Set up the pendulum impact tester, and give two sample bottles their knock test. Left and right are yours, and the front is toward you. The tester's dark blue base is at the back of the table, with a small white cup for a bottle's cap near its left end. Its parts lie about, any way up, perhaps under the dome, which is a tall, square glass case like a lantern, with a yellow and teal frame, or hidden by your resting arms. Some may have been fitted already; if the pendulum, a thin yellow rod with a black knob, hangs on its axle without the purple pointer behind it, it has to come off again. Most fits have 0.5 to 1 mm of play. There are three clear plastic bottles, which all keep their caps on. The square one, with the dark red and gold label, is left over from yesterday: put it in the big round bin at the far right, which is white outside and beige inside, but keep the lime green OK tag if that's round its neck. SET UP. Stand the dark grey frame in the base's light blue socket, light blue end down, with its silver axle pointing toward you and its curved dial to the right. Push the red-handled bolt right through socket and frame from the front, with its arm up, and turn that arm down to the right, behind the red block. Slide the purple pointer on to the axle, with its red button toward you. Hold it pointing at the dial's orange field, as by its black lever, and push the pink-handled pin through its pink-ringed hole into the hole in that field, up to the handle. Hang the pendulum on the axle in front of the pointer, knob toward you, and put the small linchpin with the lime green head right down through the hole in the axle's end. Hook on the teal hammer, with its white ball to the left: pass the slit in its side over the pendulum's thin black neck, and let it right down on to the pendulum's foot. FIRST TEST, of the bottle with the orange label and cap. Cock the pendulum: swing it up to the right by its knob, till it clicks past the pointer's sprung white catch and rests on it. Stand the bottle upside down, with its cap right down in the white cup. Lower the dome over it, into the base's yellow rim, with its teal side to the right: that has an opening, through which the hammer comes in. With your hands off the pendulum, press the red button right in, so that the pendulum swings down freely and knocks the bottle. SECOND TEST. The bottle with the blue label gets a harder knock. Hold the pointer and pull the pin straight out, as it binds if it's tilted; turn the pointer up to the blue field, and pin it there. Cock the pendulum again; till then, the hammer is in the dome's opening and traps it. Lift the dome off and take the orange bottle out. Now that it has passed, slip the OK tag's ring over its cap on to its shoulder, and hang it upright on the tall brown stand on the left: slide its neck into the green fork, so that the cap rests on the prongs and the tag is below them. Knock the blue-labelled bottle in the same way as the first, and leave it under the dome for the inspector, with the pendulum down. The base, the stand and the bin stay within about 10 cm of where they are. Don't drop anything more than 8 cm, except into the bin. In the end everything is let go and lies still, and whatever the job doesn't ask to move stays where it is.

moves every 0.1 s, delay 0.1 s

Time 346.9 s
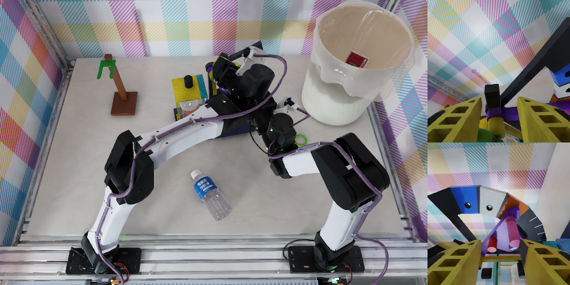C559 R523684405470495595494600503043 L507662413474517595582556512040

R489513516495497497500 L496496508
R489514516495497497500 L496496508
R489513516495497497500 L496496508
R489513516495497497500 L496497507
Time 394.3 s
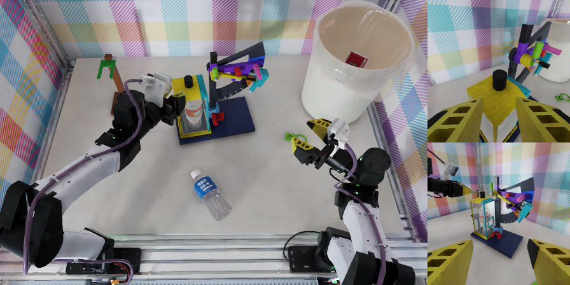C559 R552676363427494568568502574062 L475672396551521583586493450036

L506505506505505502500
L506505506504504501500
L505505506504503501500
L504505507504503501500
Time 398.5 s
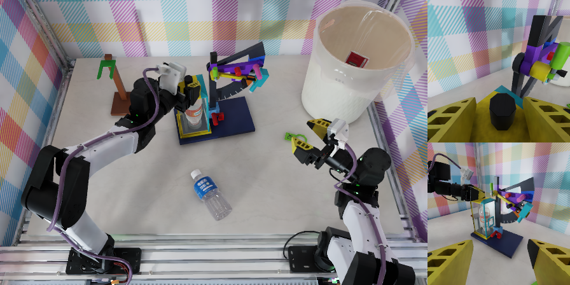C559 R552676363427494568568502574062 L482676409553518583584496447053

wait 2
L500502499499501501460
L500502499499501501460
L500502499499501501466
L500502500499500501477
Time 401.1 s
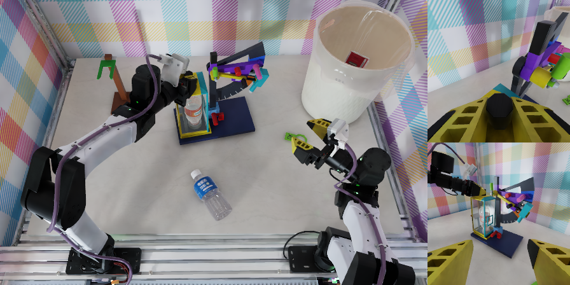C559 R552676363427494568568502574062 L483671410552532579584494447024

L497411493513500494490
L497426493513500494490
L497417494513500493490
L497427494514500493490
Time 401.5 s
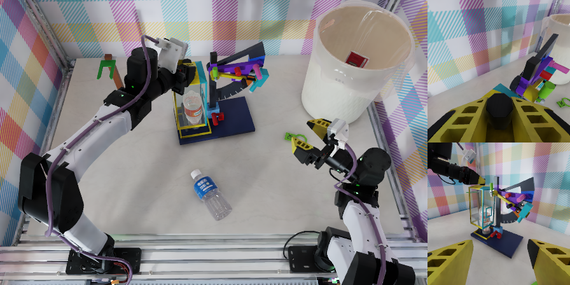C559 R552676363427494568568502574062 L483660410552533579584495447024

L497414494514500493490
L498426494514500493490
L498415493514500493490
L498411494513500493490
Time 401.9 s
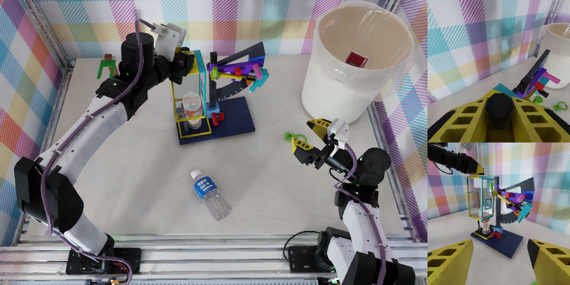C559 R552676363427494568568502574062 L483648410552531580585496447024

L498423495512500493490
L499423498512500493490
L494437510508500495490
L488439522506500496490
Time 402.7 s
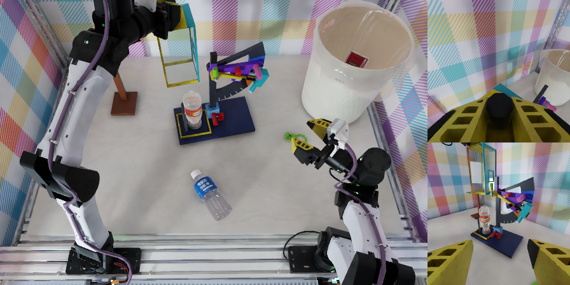C559 R552676363427494568568502574062 L473622421550527582586494450024

L491484521509505498490
L492483523511506497490
L489482530513505497490
L488478525514503497490
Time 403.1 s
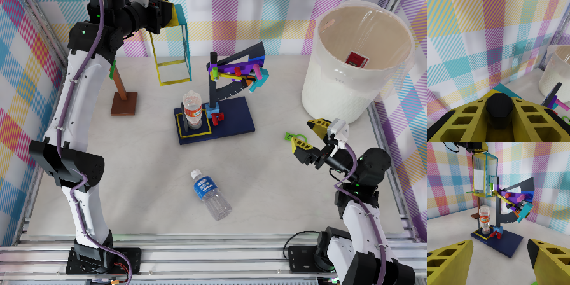C559 R552676363427494568568502574062 L469628429551531580585492448024

L491482526515503497490
L496484525516504497490
L497486530517505497490
L498483528517504497490
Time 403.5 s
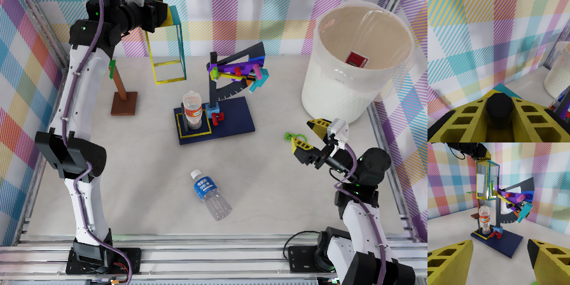C559 R552676363427494568568502574062 L466634435551533579585491449024

L498490530517503497490
L499491530518503497490
L500491531520503497490
L500485526519503497490
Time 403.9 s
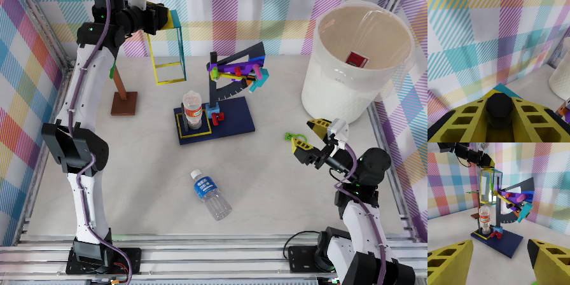C559 R552676363427494568568502574062 L465643443551534579585490449024

L500493527518503497490
L501497527518503497490
L502503528518503497490
L501495524518503497490
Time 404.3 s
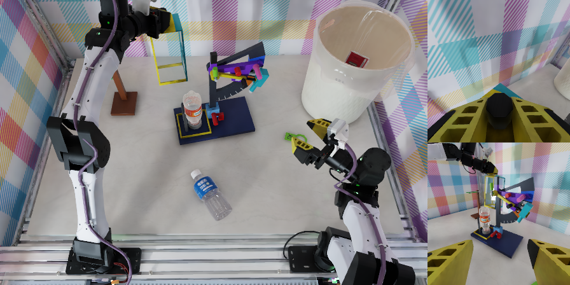C559 R552676363427494568568502574062 L465653449552533579585490448024

L501497523518502497490
L500497523519502497490
L500500524519502497490
L499494521519502497490
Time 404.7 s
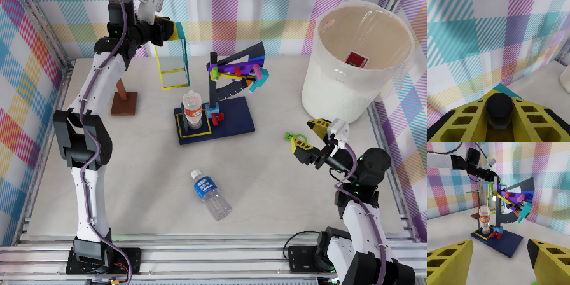C559 R552676363427494568568502574062 L466664453552533579585490448024

L499499519518502497490
L498499517518503497490
L499496517518503497490
L499495515518503497490
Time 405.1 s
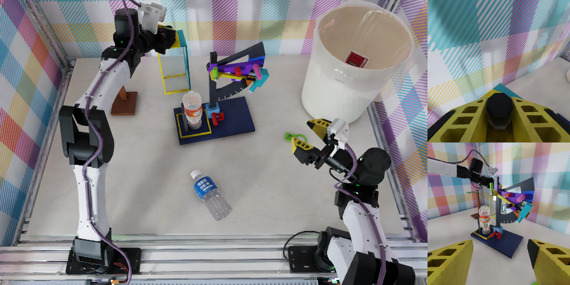C559 R552676363427494568568502574062 L466675456552534579585490448024

L499493512518502497490
L499489509518502498490
L499484509518502498490
L499487508516502498490
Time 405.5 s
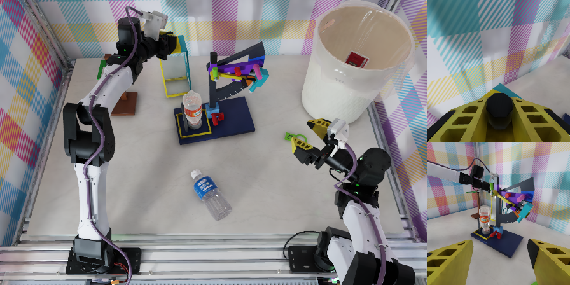C559 R552676363427494568568502574062 L466679458553531579585491447024

L499490507514502498490
L499491507513502498490
L499494507512502498490
L499497506511501499490
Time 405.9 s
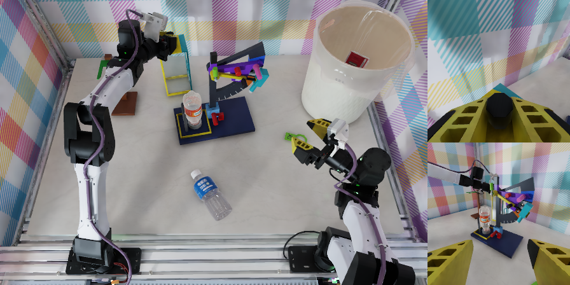C559 R552676363427494568568502574062 L466680458553528580584492447024

L498499506511501499490
L498500506510501499490
L498500506509501499490
L498499505508501499490
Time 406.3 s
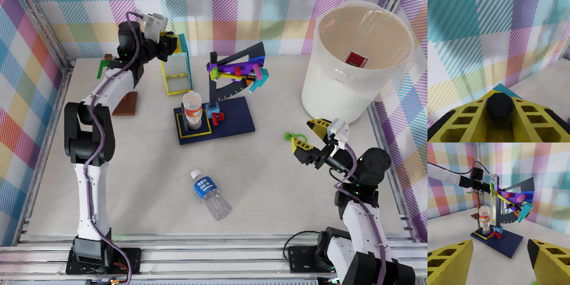C559 R552676363427494568568502574062 L466680458553526581584493447024

L498500505508501499490
L498500505508501499490
L498500505508501499490
L498499505507501499490
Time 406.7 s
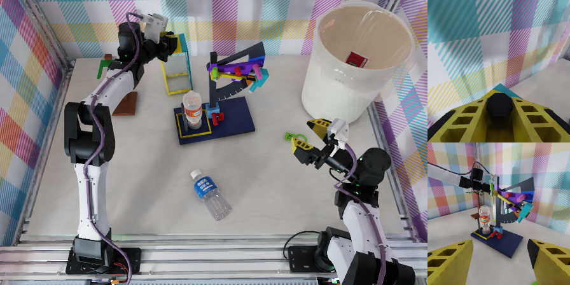C559 R552676363427494568568502574062 L466680458554524581584494446024

L498499505506501499490
L498499504504500499490
L498499502
L498499501
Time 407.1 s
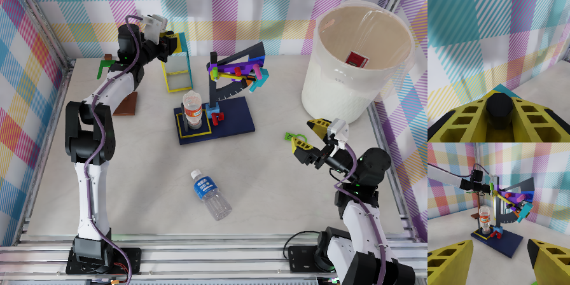C559 R552676363427494568568502574062 L466680459555520581583496445024

L498499502
L499499501
L499499501
L499499501
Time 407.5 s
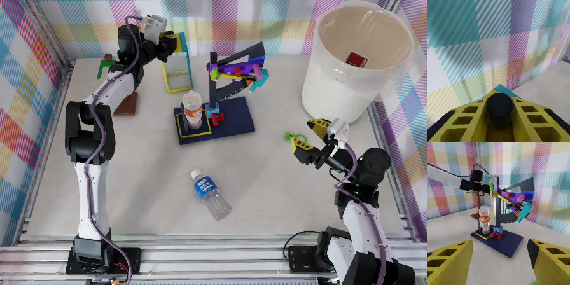C559 R552676363427494568568502574062 L466680459555519581583496445024

L499499501
hold
L499499501500500500540
L499499501500500500540
L500499500500500500530
L501496499
L503493498
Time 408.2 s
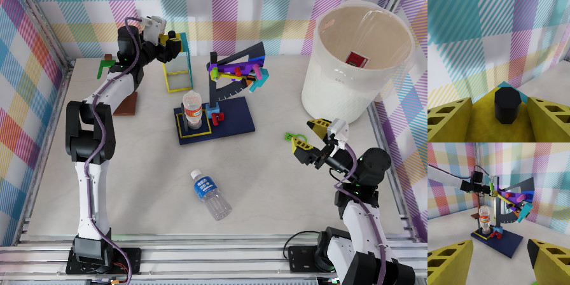C559 R552676363427494568568502574062 L465681460554519582584496445062

L503493498
L503494498
L503494498
L502494498
L502494498
L502494498
L502494498
L501494499
L500494499
L500494499
L500495499
L500494499
L500494499
L500494499
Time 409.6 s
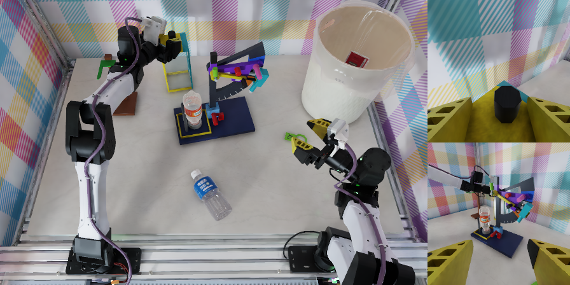C559 R552676363427494568568502574062 L465682460554520581584495445062

L500493499
L500493499
R491502504498503499523 L496492493
R481505509496506499523 L492491487
R471507515493511498511 L489492481
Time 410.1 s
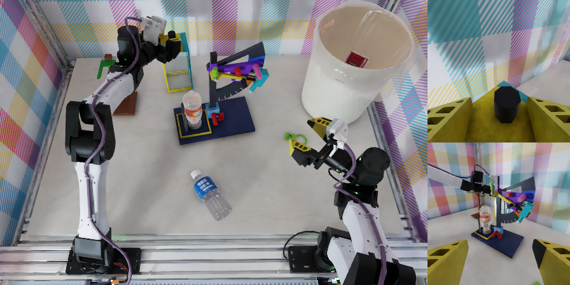C559 R548677363425495566566503575085 L465680459554520582584496445062

R471509523492517497500 L486497479
R480508527492521496500 L485502483
R484510531492525495500 L484504485
R484511533491526494500 L485503484
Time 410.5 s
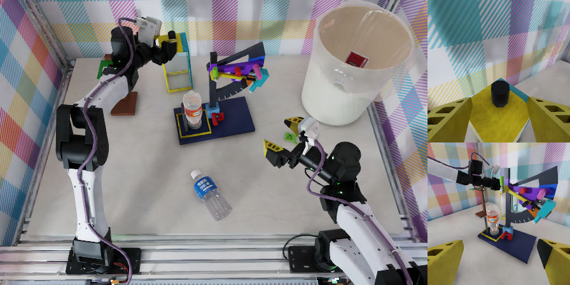C559 R534679366429502571570507571085 L461678453553521582584495447062

R482509532492525494500 L488501483
R483507533493526495500 L492498488503502500500
R483505532493527496500 L496497493504502500500
R482501530494526497500 L498500497504502500500
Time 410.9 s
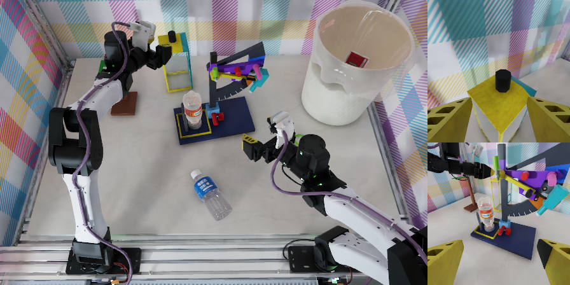C559 R522685372441516579580508559085 L458677449553522582585495447062

R481500529494525498500 L498504497502502500500
R480502529494525498500 L498506497
R479503527494524498500 L498506497
R478505525493523498500 L498504498
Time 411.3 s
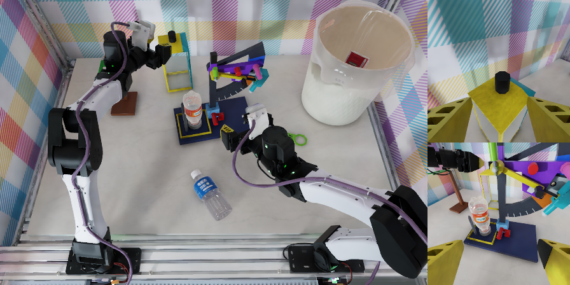C559 R510687380455524586589507544085 L458678449553521582584495446062

R477505523492523498500
R478507522492522498500 L500498500
R476510520492522497500
R477513519491522496500
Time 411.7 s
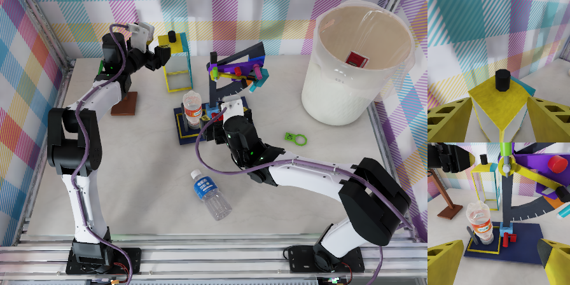C559 R498688387470532590595508529085 L458677449554520582584496445062

R477514518491521495500
R480514516491519495500
R485515513492518494500
R489516509492516494500
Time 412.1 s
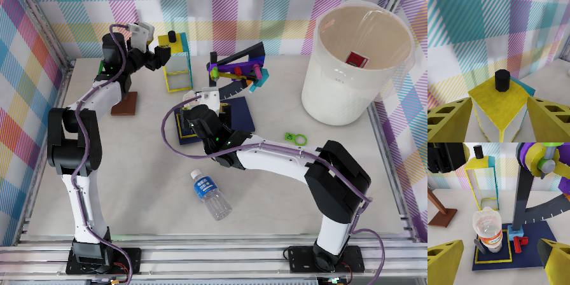C559 R486690393483539590599508514085 L458677449554519582584496445062

R493516506493514494500
R497515503494512494500
R499513502496511494500
R500512502497509494500
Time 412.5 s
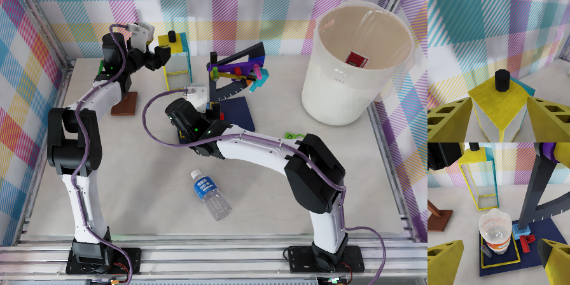C559 R481692396492545589600508505085 L458677449554520582584496445062

R500511502497508494500
R500510501498508494500
R499509501498508495500
R498509501498507495500
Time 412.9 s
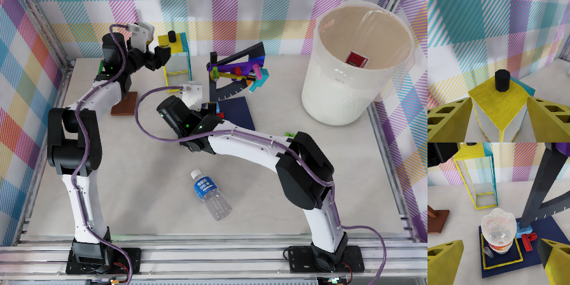C559 R479693397496547588600507501085 L458677449554520582584496445062

R499509501498507495500
R503509500499506494500
R505509499500505494500
R506508498500504494500
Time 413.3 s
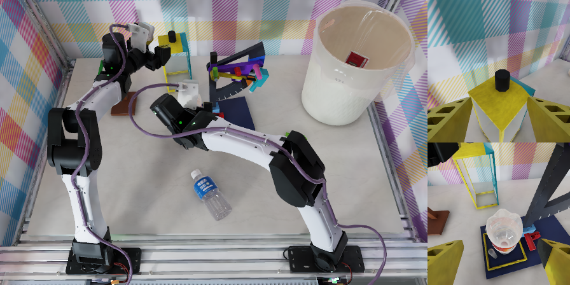C559 R478693398498549587600506499085 L458677449554520582584496445062

R505507498501504495500
R504507498501504495500
R504506499501504495500
R504506499501503496500
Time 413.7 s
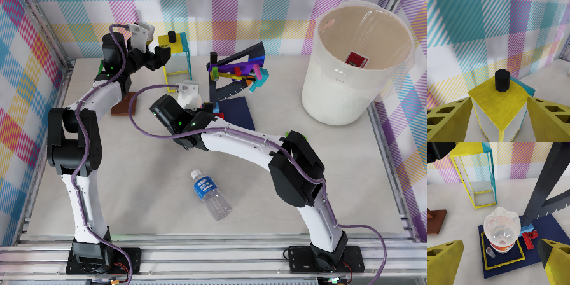C559 R478694397501549587600504497085 L458677449554520582584496445062

R503503500501502498500
R503500500
hold
hold
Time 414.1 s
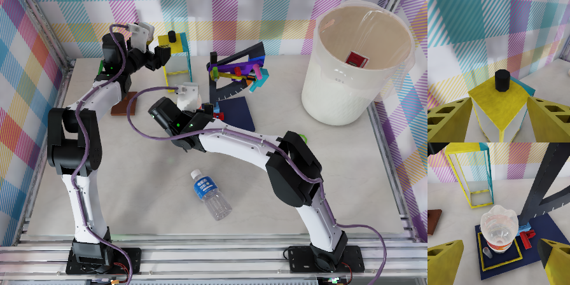C559 R479695397503548588600502495085 L458677449554520582584496445062

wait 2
R500506506
R500510513
R500514519
R498515521
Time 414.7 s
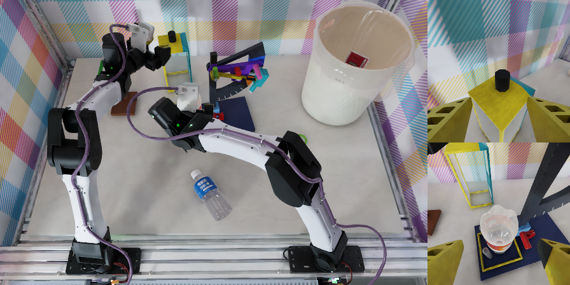C559 R479697398504548587600501495085 L458677448554520582584496445062

R498510519
R496503518
R493499517501497503500
R492498517502497503500
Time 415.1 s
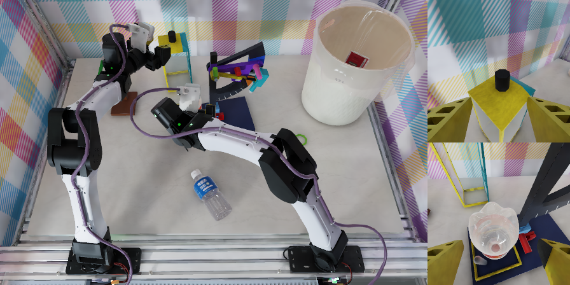C559 R480701402507549587600499493085 L458677448554520582584496445062

R493498515501497503500
R494499514501497503500
R493498515501497503500
R493498516501497503500
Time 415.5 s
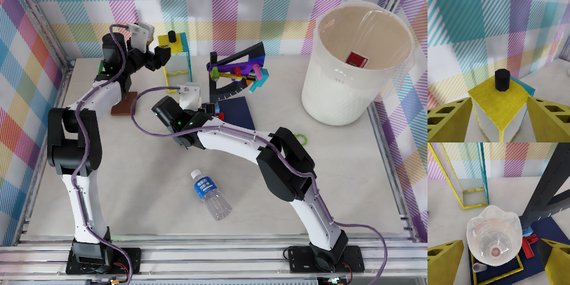C559 R480702404507548587600499493085 L458677448554520582584496445062

R493499516500497503500
R493499513500497503500
R493497510500496503500
R493496508500496503500
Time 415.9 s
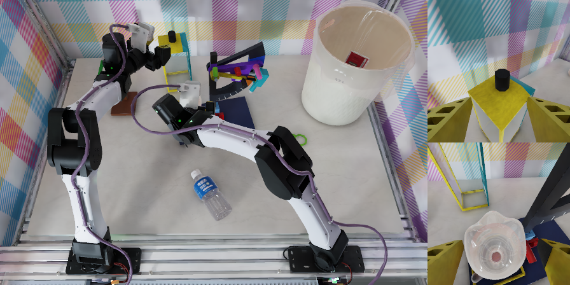C559 R480703406507548587600499492085 L458677448554520582584496445062

R493496508500496503500
R494496508501497503500
R495496507501497503500
R496497505
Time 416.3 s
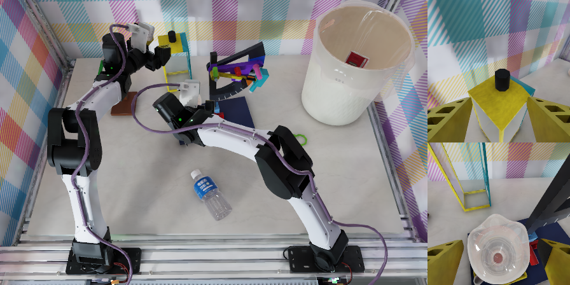C559 R479702407505548588600500494085 L458677448554520582584496445062

R497499502
R498500501
hold
hold
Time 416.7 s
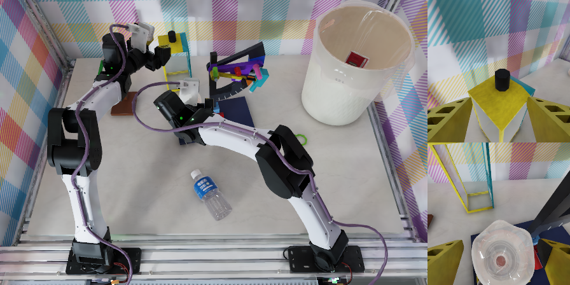C559 R478702408502548588600502496085 L458677448554520582584496445062

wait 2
R501500500500501500494
R501500500500501500494
R501500499500501500488
R501501499500501500488
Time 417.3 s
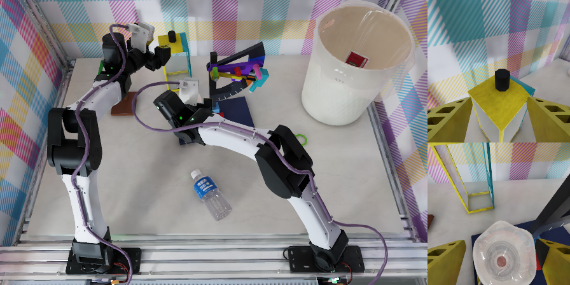C559 R478702408502548588600502496075 L458677448554520582584496445062

R501501499500501500488
R501500499500501500488
R501501499500501499488
R501501499500501499488
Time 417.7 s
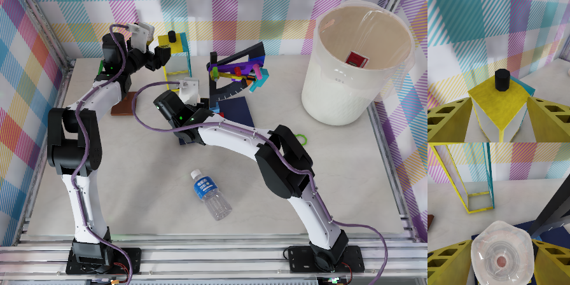C559 R478702408502548588600502496056 L458677448554520582584496445062

R501501499500501499488
R502501499500501499488
R502501499500501499488
R503501500500501499494
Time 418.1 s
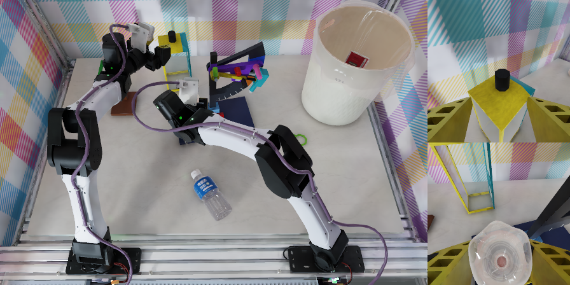C559 R478702408502548588600502496053 L458677448554520582584496445062

R503501500499501499494
R502500500499500499494
R501501499499500499504
hold
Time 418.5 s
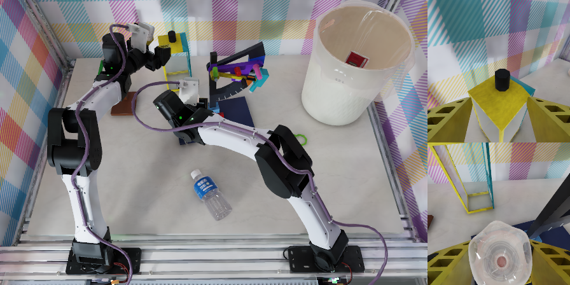C559 R478702408503548588600502496053 L458677448554520582584496445062

hold
R501490499 L500500500500500500528
R501479499 L500500500501500500528
R503465499 L500500500501500500514
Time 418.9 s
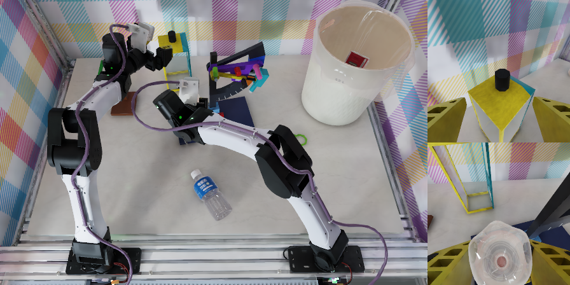C559 R478700408503548588600501495053 L458678448554520582584496445089

R505456499
R505459498
R512458489501500502500 L500498501
R518458480501500503500 L500498501
